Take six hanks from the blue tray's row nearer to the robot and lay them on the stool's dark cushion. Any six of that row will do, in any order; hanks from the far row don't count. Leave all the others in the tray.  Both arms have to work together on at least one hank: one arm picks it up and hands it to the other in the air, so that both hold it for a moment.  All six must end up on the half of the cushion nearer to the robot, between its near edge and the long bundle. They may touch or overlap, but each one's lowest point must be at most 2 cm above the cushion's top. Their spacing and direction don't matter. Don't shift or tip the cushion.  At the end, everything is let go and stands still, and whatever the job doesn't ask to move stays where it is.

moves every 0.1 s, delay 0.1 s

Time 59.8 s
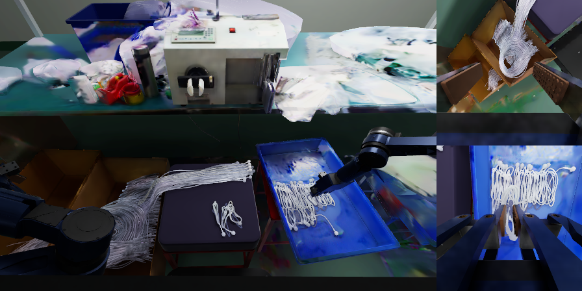C547 R601689359493597523598502519010 L376629327500595530575520436075 E500547

R453524506499497501490
R444526504
R437527501499498500490
R429526495499497501490
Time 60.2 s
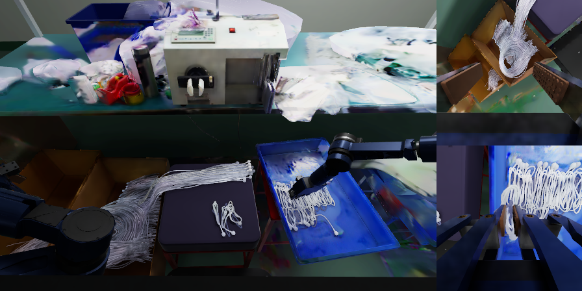C547 R582700362493597522598503521010 L376629327500595530575520436075 E500547

R427524492500497501490
R429520488
R431516484500498501490
R439513483
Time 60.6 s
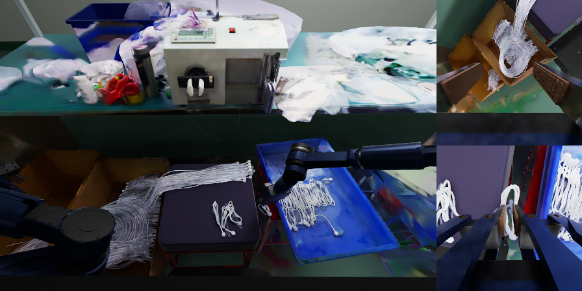C547 R553709359491597522597503524010 L376629327500595530575520436075 E500547

R449509483500498500491
R462505486
R477503491
R491501497
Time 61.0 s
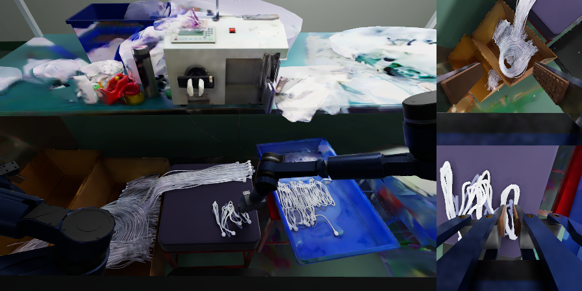C547 R533713352491597522597503526010 L376629327500595530575520436075 E500547

hold
hold
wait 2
R500505500501499501491
R500510500
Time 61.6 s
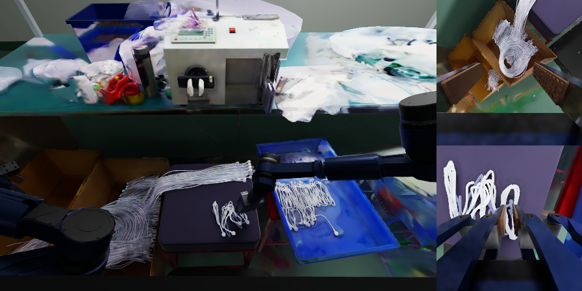C547 R532713353490597522596504526010 L376629327500595530575520436075 E500547

R501509499
R500506499
R500503500500500500514
R500501500500500500513
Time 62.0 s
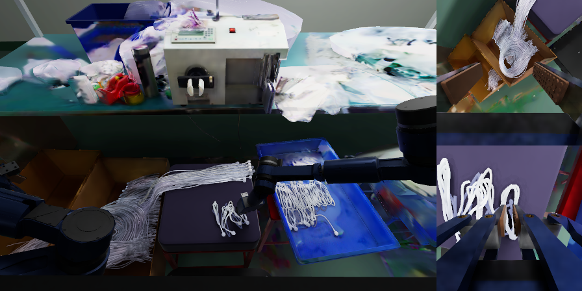C547 R533716353490597523596504526010 L376629327500595530575520436075 E500547

R499500500500500500510
hold
hold
hold
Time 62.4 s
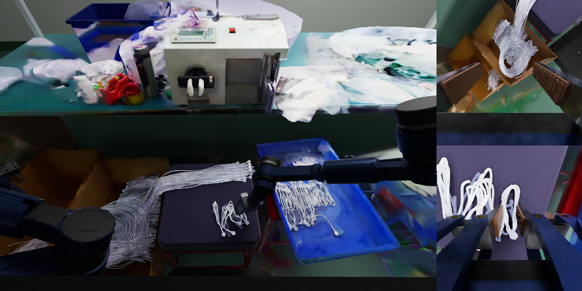C547 R532716353490597523596504526021 L376629327500595530575520436075 E500547

hold
R500493500
R500485500
R507474501500501500521
R513465501500502499521
R519463503501503499513
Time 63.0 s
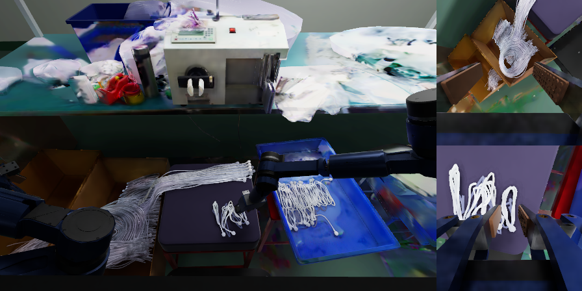C547 R534708352491597523597503526034 L376629327500595530575520436075 E500547

R521462503
R526462503500502499500
R528462503500503499500
R529462503501503500500
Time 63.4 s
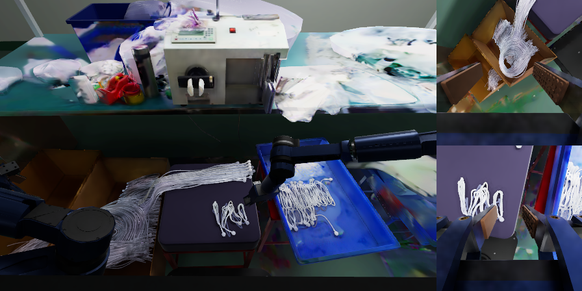C547 R544692352492597523597502522041 L376629327500595530575520436075 E500547

R531463503501503499500
R518479503
R504495503
hold
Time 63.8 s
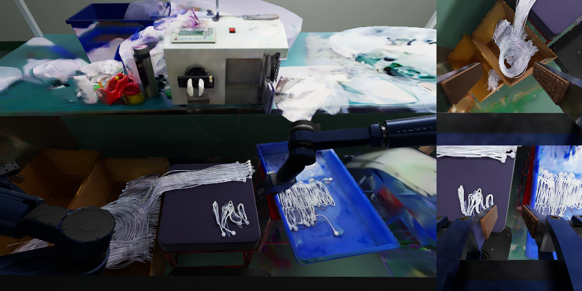C547 R553680353494597525598501519041 L376629327500595530575520436075 E500547

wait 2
R506506501499501501500
R522525505498502502500
R546547510497503503500
R571562509497504502500
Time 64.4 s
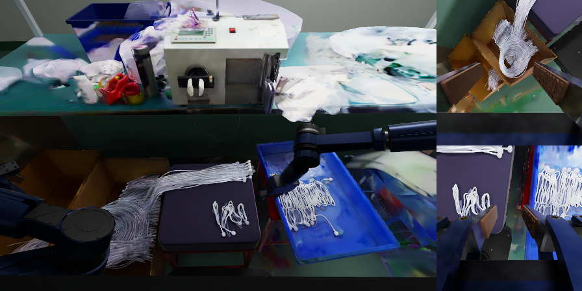C547 R559687355491597523598504518041 L376629327500595530575520436075 E500547

R596569505499505500500
R610567498500504498500
R612557490501503495500
R598541487502502495500
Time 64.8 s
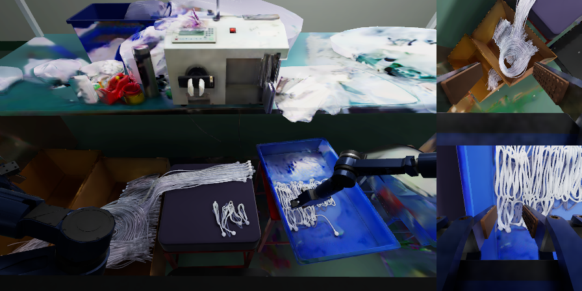C547 R598715357492597523599505514041 L376629327500595530575520436075 E500547

R563523488501501496500
R525508494
R504502498
hold
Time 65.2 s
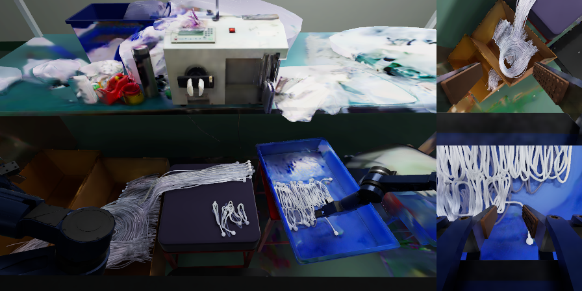C547 R621723353497597524599500513041 L376629327500595530575520436075 E500547

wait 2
R499503500
R499508501
R499510500
R499510499
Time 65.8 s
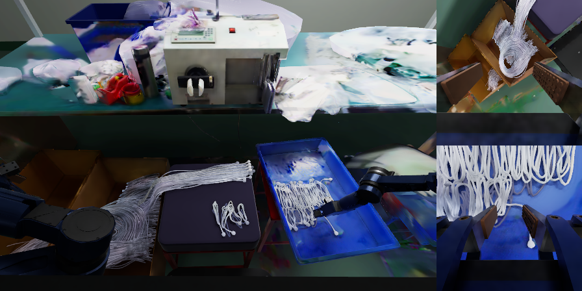C547 R620725354497597525599500513041 L376629327500595530575520436075 E500547

R500510500
R500510500
R500507496
R500503493
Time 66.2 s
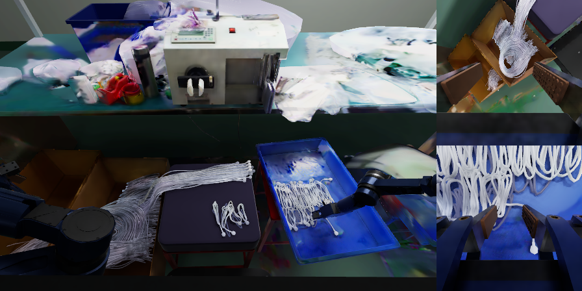C547 R620729354497597525599500513041 L376629327500595530575520436075 E500547

R502501490
R504500487
R503500491
R503501491
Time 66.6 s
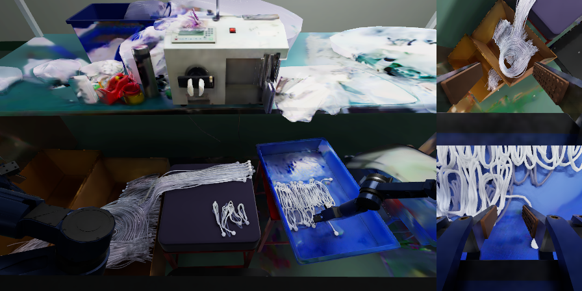C547 R621729350497597525599500512041 L376629327500595530575520436075 E500547

R503500488
R503500491
R503500490
R503500487
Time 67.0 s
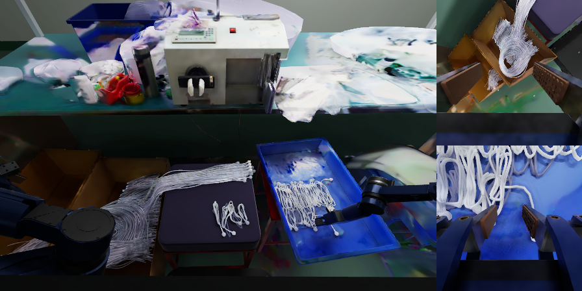C547 R621729346497597525599500512041 L376629327500595530575520436075 E500547

R502500491
R502500494
R502501493
R501496495
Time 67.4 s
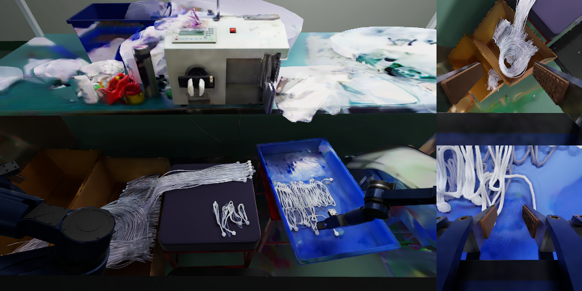C547 R622729343497597525599500512041 L376629327500595530575520436075 E500547

R501490498
R494485500500499500491
R487483499500499500491
R483482499500500500494
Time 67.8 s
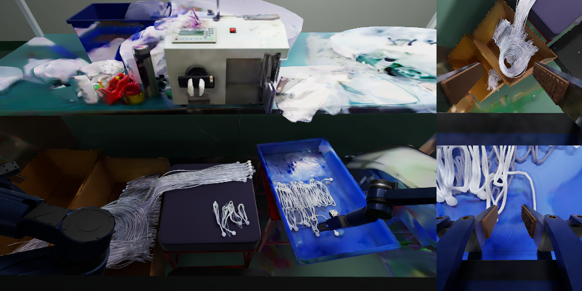C547 R620725340497597524599500513035 L376629327500595530575520436075 E500547

R484482500
R491489501
R498498501
hold
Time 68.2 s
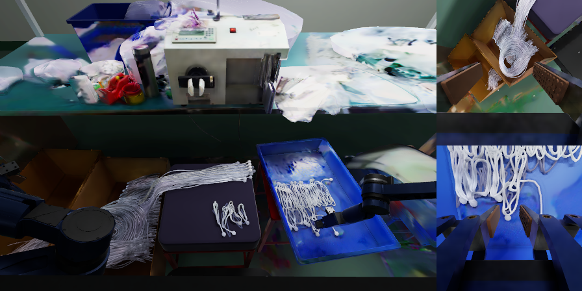C547 R615719340497597524599500514032 L376629327500595530575520436075 E500547

R500502500
R500500500
R500500500
hold
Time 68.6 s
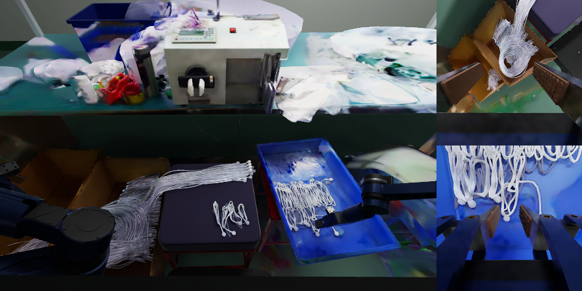C547 R615720340497597524599500513032 L376629327500595530575520436075 E500547

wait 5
R500506499
R500512499
R499512498500501500500
R499512498
R499513498500501500500
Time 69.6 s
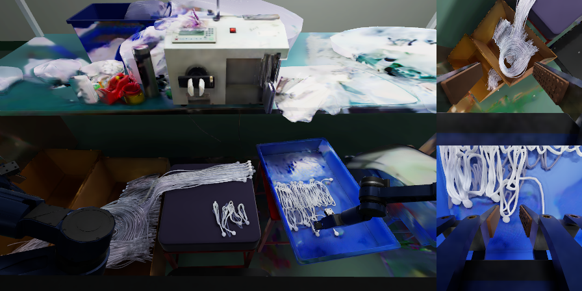C547 R615724340497597524599500513032 L376629327500595530575520436075 E500547

R499511498
R499509498
R500509499
R500507499
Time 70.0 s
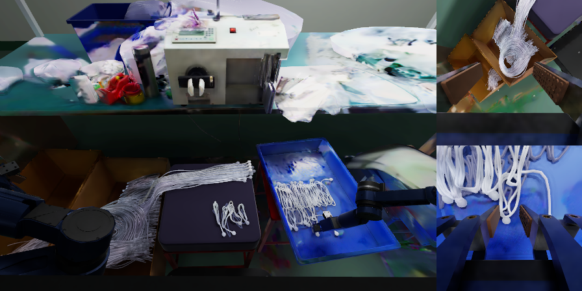C547 R615728340497597524599500512032 L376629327500595530575520436075 E500547

R499505499
R500502500500501500468
R500500500500501500468
R499500500500500500481
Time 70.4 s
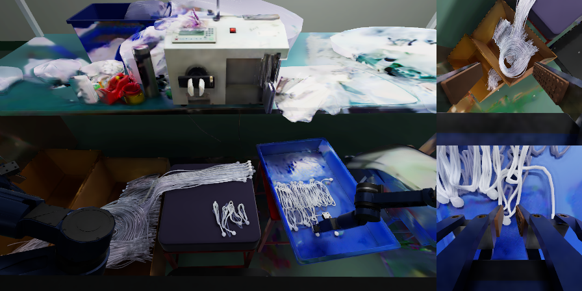C547 R615730340498597524599500511015 L376629327500595530575520436075 E500547

R499500500500500500490
R500500500500500500490
R500500500500500500490
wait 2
R501493500
R503485500
R498476501500499500490
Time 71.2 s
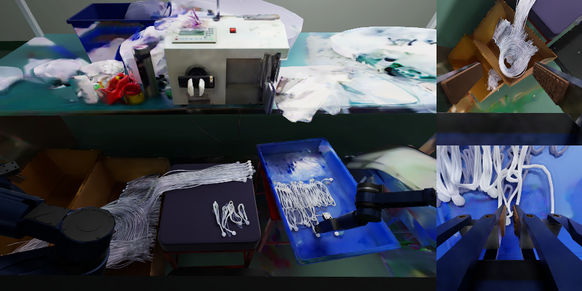C547 R615728339498597524599500511010 L376629327500595530575520436075 E500547

R492469502500498500490
R486466503500497500490
R483466504
R481467504501498501490
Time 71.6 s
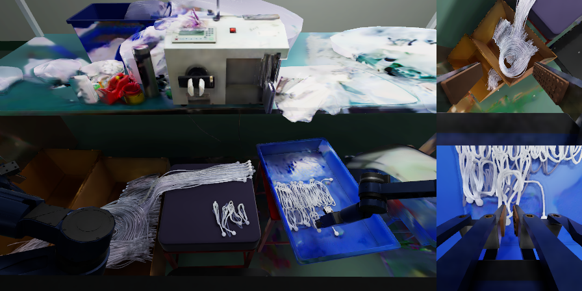C547 R610714340497597524599499515010 L376629327500595530575520436075 E500547

R479466504501497501490
R478466504500497500490
R475466505
R474466505500498500490
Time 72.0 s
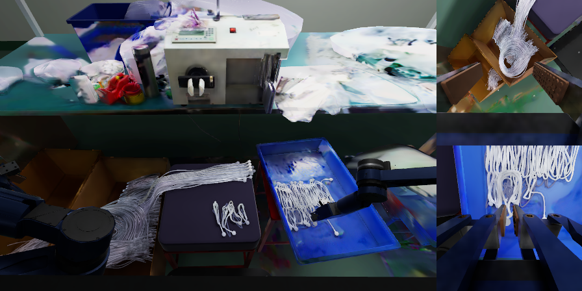C547 R600699341496597524598500518010 L376629327500595530575520436075 E500547

R472466504501497500490
R484481503
R496495502
hold
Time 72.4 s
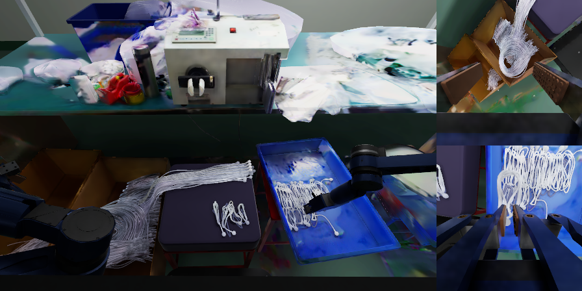C547 R593690342495597525598500521010 L376629327500595530575520436075 E500547

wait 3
R497502502
R488509507
R475517512499499500490
R462522514499498500490
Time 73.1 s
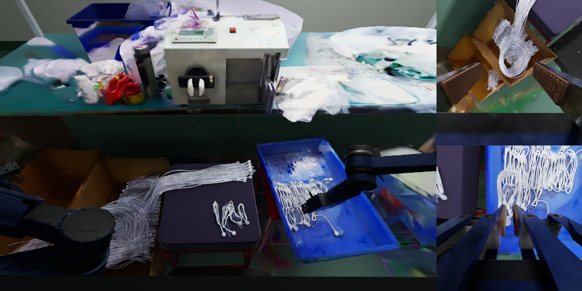C547 R590693344495597524598500520010 L376629327500595530574520436075 E500547

R451526514500498501490
R443527511500497501490
R439526508
R434523502500498500490
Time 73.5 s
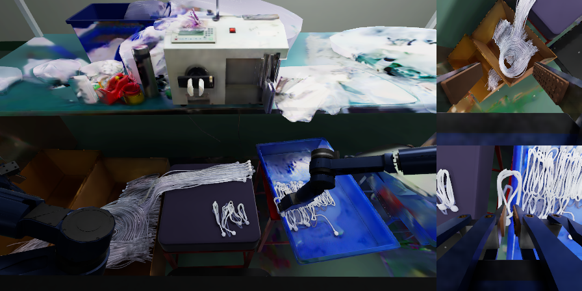C547 R570704350495597523597500523010 L376629327500595530575520436075 E500547

R437519497500497500490
R445515494
R457510493
R474505495
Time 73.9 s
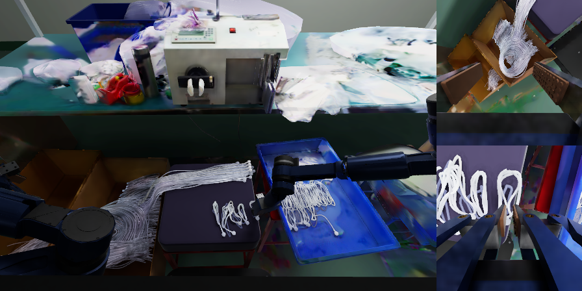C547 R544713349494597523597500525010 L376629327500595530575520436075 E500547

R490502498
hold
hold
hold
